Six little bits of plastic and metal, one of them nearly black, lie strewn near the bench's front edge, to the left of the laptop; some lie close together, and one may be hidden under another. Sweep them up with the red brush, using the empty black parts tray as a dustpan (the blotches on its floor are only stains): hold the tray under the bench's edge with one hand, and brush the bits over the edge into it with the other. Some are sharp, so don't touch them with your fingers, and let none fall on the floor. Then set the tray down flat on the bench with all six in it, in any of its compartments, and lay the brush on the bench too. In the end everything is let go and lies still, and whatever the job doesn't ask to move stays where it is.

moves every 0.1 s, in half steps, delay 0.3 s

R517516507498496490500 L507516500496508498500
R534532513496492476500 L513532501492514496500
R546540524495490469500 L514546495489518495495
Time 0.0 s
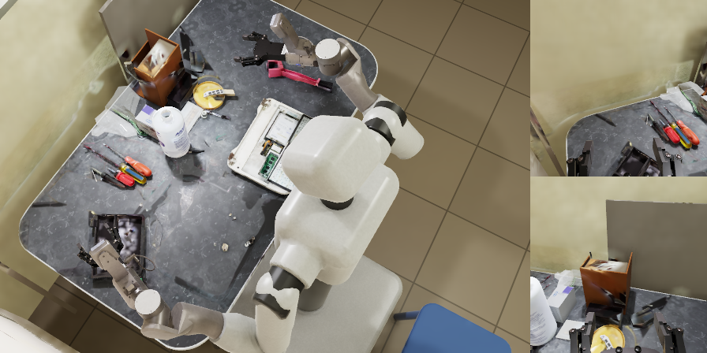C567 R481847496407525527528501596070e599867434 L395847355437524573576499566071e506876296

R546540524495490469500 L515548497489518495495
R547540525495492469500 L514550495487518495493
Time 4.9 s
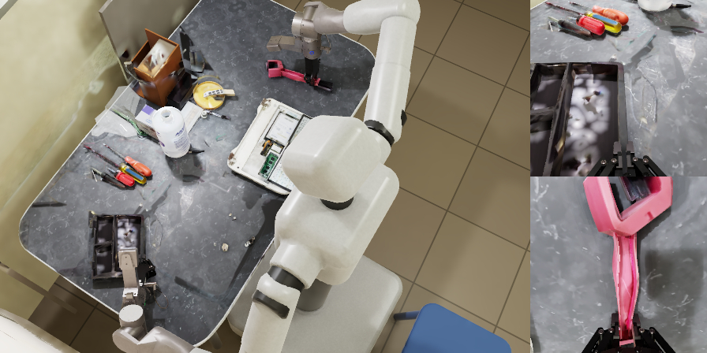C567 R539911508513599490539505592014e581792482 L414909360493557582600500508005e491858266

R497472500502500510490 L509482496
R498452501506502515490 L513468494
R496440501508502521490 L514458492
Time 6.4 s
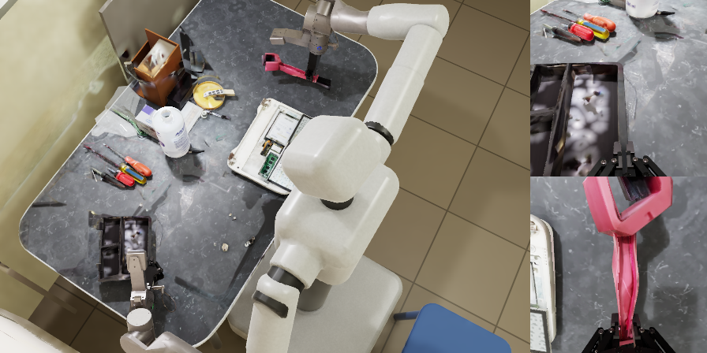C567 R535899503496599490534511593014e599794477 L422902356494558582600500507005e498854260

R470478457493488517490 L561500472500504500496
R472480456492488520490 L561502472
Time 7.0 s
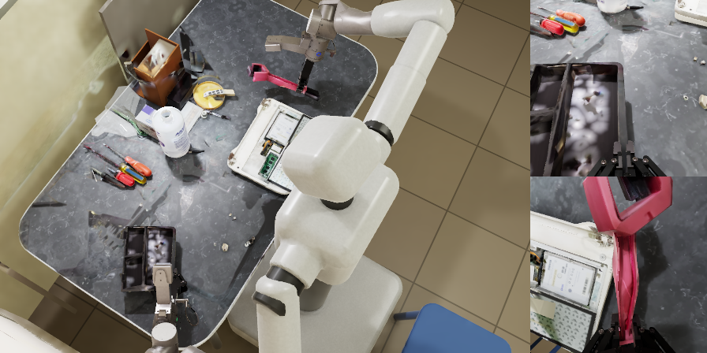C567 R526894489478595478517526595014e600787475 L440901347497557582600501503005e513847253

R475484451494490526490e521494485 L560502470500506500496
R477484450495490528490e522496487 L560500470500508500496
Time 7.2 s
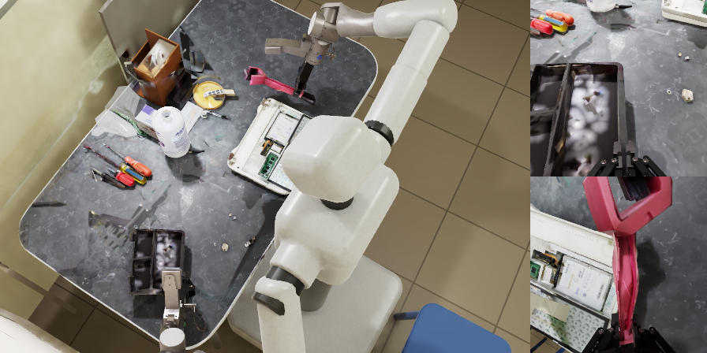C567 R522892484471593475511529595014e601785474 L446901345499557582600501501005e518845252

R476484448496492530490 L560500470500508500496
R479486449496492530490 L560500470500508500496
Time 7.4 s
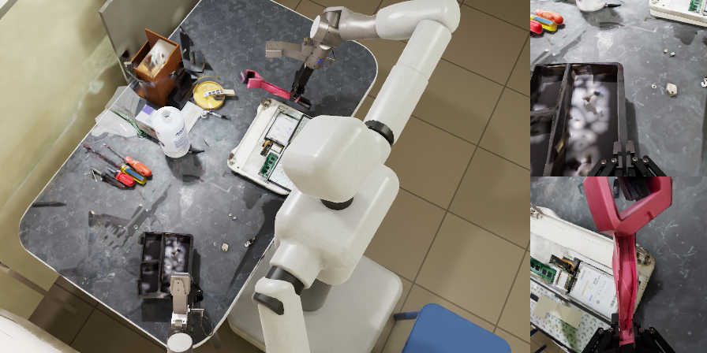C567 R519891480464589472505531595014e603783472 L451901342500557582600501499005e523842251

R482490449497492531490 L560500470500508500496e531450485
R482492447497492531490 L560500470498508501496e526446484
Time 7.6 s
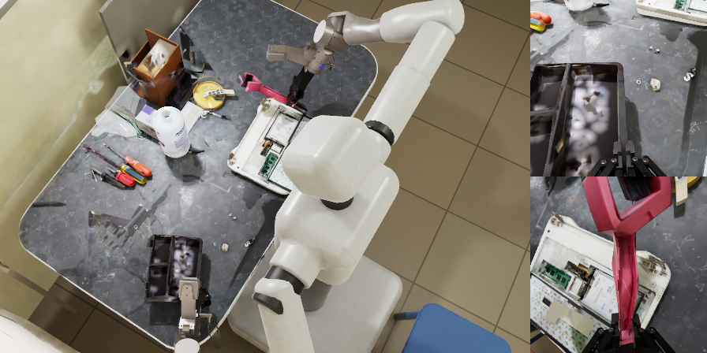C567 R516889474456584469498533594014e605783471 L457901339503557582600502496005e528839251

R484492445496492530490 L561502469497510500496
R482492447497490527490 L560500470499510498496
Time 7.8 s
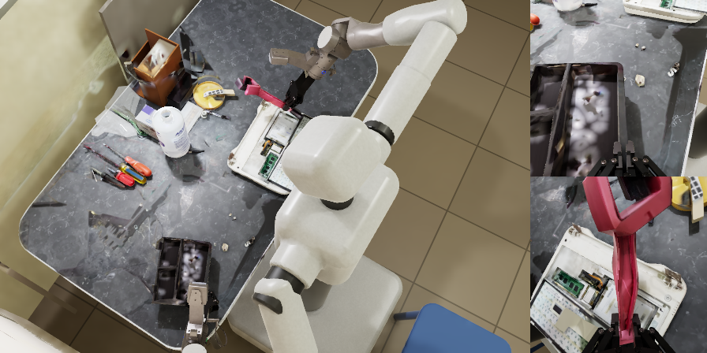C567 R514887469447578467491533594014e606782470 L463901336505556582600502493005e531836250

R482494444497488524490e510528503 L559500469499512498496
R481496442497488524490e509532506 L559500469500512500496
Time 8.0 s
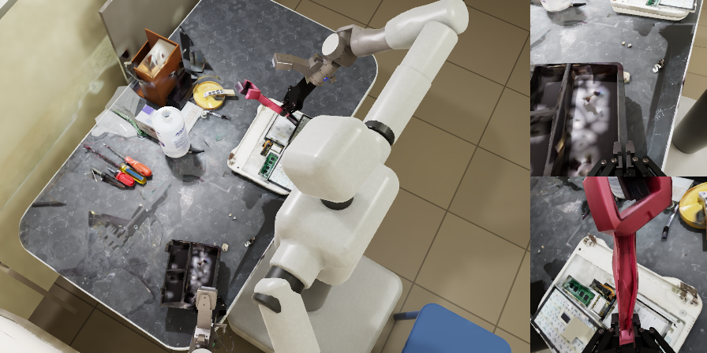C567 R511886464439571465485533593014e606782470 L469901333507557582599502489005e534831249

R478494445497486524490 L559500469500512500496
R480494443495484521490 L559500469499512498496
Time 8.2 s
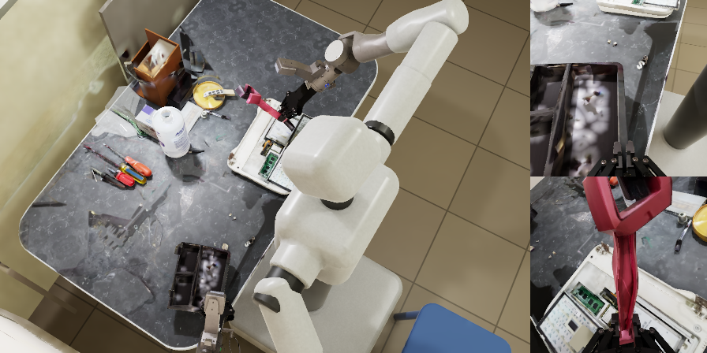C567 R510886459435565462478531592014e607783470 L475901330511557582599502485005e537827249

R481496442495482518490 L557502467499514498496e513464498
R484500443499480516490 L557502467500514500496
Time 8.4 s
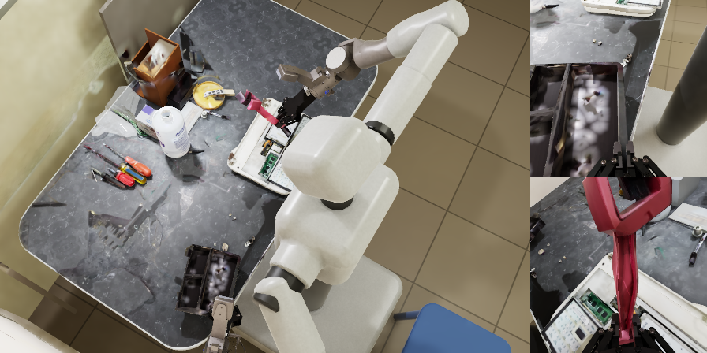C567 R507885453431559459471530591014e607786471 L481901328515557581598502481005e539824249

R484500443499478513490 L559504466499514498496
R481498442498478511490 L559506466499514498496
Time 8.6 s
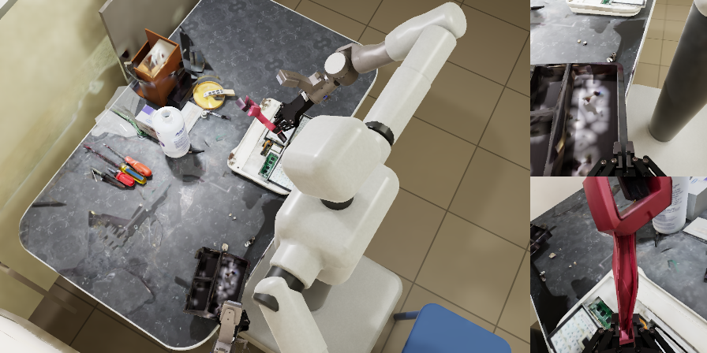C567 R505884448429554454463528589014e607790472 L486900325519557580597502476005e541821249

R482498444499476508490 L557508467499514498496
R482500444500474507490 L557510467499512498496
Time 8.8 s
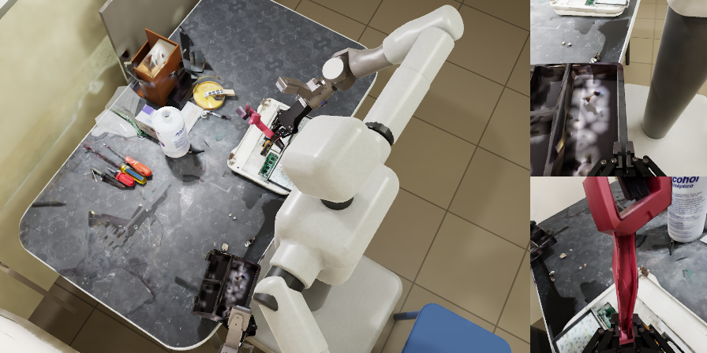C567 R504884442431550448455526586014e607794473 L492900322523556579596503470005e542818249

R479498446500474507490 L557512470499510498496
R479498446501472504490 L558516471499510498496
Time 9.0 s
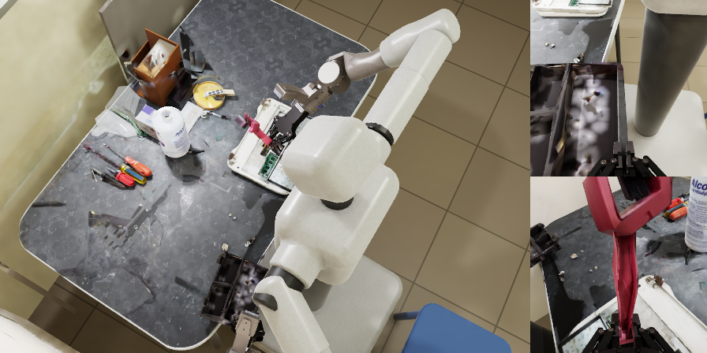C567 R502884436434548442447525581014e606798474 L498901318527557578594502465005e544816249

R479498446501472504490 L556520472500510500496e504482499
R476496446502472506490 L555524474500508500496e502486499
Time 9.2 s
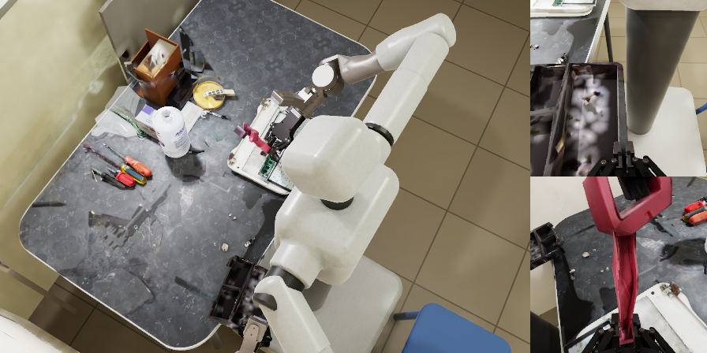C567 R501884430439547436439524576014e606804474 L503902315531557576592502461005e545814249

R478498445501470504490 L553532475499506498496
R478496445501468504490 L547538479500504497496
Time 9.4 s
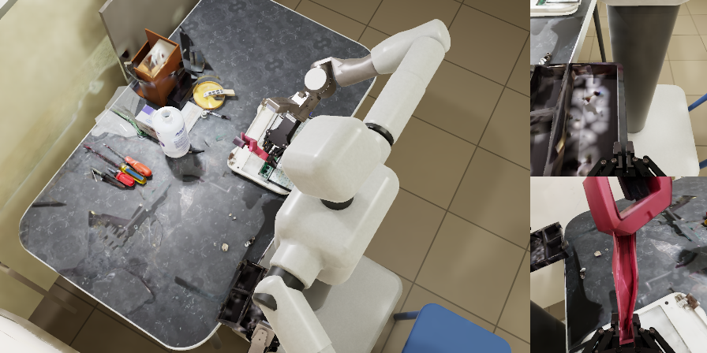C567 R500885425445547430432523569014e604810475 L509904313534557575590503457005e546813250

R476498446501470504490 L535548487
R475496447498470504490 L528554490500496500496
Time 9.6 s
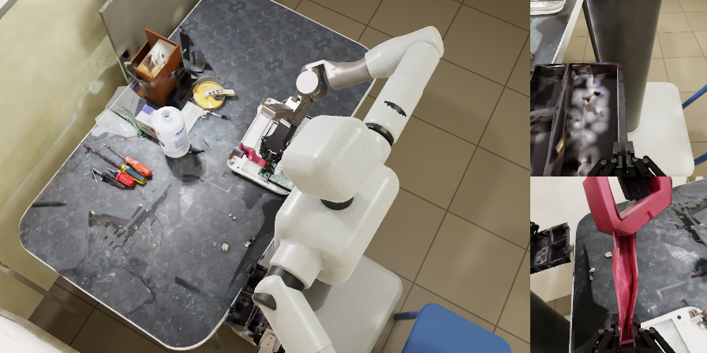C567 R499885419453547425424522562014e602817475 L514906310536557574589503454005e546812250

R478500445498468501490 L519558499500490500496
R478500445500466503490 L513560505500488500496e502538510
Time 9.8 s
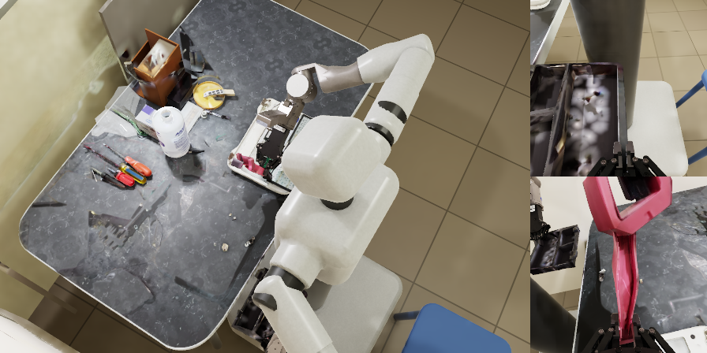C567 R497886413461547421418521553014e598825475 L519910308538557573588502453005e548813251

R477500443500464503490e418564487 L502558516503484500496e502538513
R475502444500464500490 L497554524502482499496
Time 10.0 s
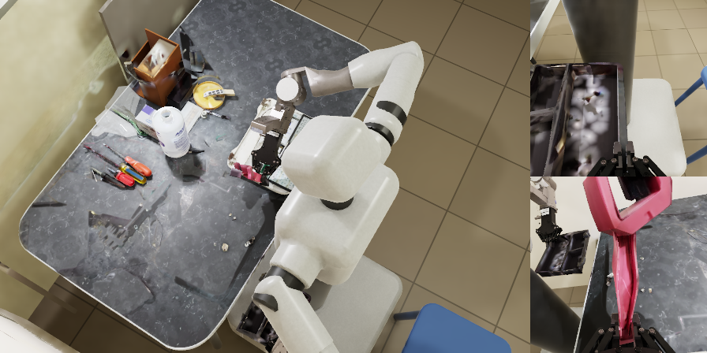C567 R496886408470546417412521543014e592832474 L521916307537557573589502454005e549817252

R477500443500466500490 L482542537502476499496
R478500445500464500490 L471530545500472500496
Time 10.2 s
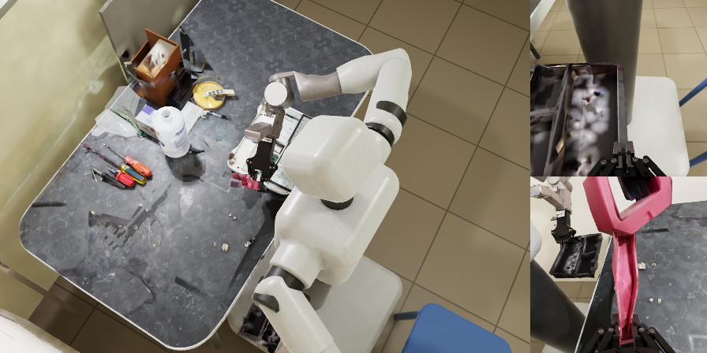C567 R494886402481546413407521531014e585838473 L522922307533558575591502458005e550821254

R480502448500464500490 L467516550501472502496
R480504451500468500490e398496491 L466504553501474502496
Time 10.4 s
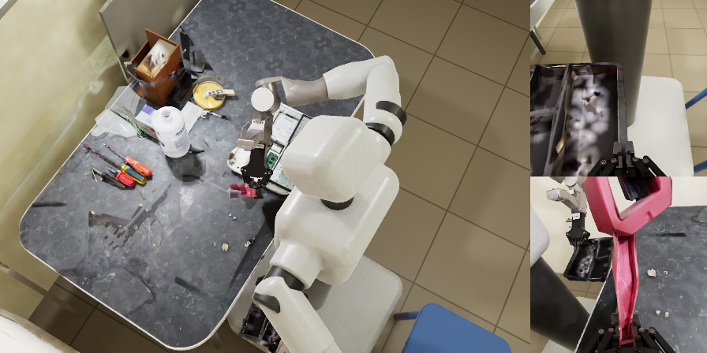C567 R493887397492547412404521520014e576844472 L521927310528557577593502465005e551825256

R483506455500470500490e406482495 L470496555501478502496
R485508464503472500490 L475492554501480502496
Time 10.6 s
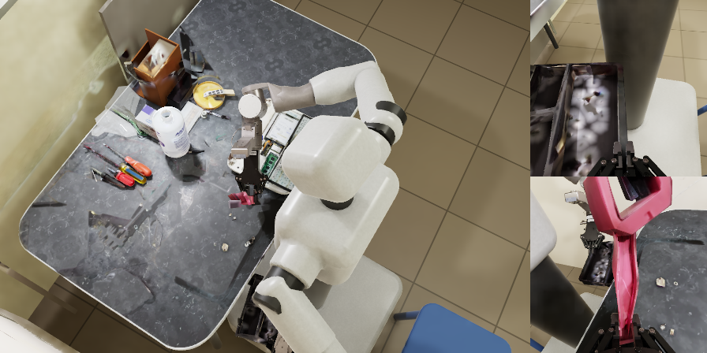C567 R491887392504547412403521507014e567846470 L518930314520558579597501474005e554828259

R486506466501474502490 L482490551500484500496
R487508468501476502490e415458491 L487490548500486500496
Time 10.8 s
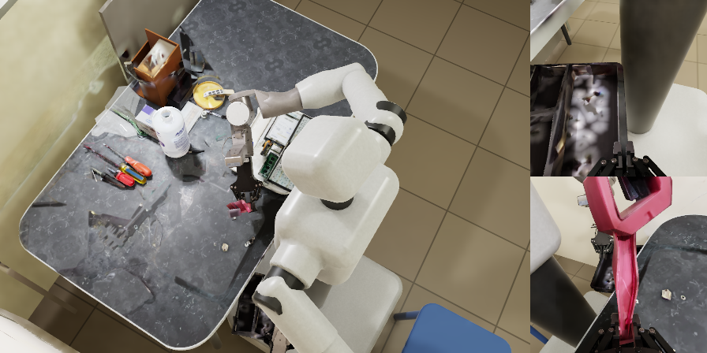C567 R490888387514546412402521496014e557847469 L515930319513558581598502483005e557829262

R489512474503478500490 L494490543501490502496
R489514478503480500490 L499490540500492500496
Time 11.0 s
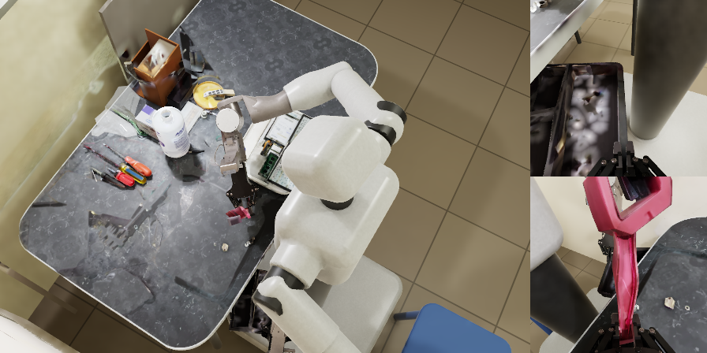C567 R489888383522546414403521487014e549844468 L513930324508558581599502489005e560829266

R492512479503484500490 L500490534500492500496
R495514482503486500490 L500488532500494500496e504486499
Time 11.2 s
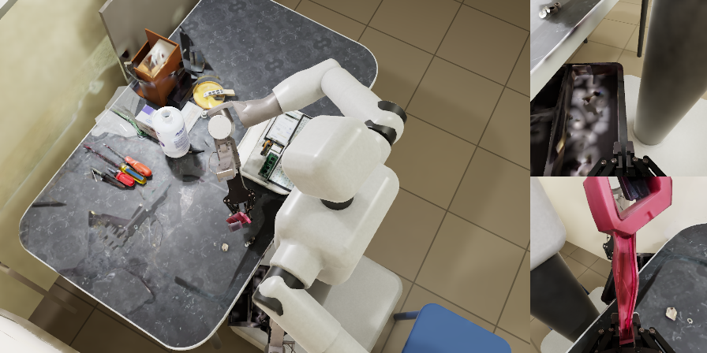C567 R488889380528546416404521479014e541841467 L512929328504558581600502493005e562829268

R496512483501488502490 L502490528500496500496e498484490
R495514489501490502490 L506492525500498500496
